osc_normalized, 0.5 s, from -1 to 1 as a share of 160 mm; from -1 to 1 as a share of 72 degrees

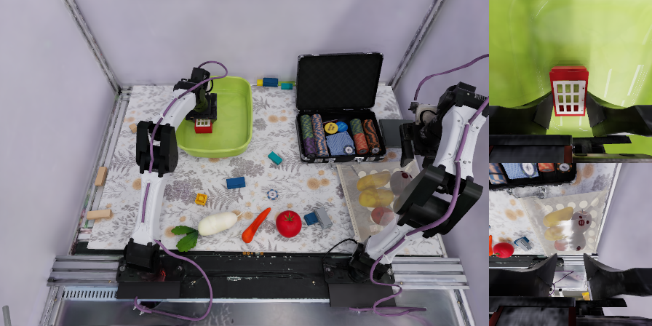R 267 -455 199, 19 1 -98, 0 -100 -1, 59. L 559 192 29, 45 1 -89, 2 -100 0, 63. Camera -182 6 950, 51 2 -86, 1 -100 -2

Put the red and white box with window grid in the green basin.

[0.000, 0.000, 0.000, 0.000, 0.000, 0.000, -0.31, -0.001, -0.005, 0.002, 0.000, 0.000, 0.000, -0.10]
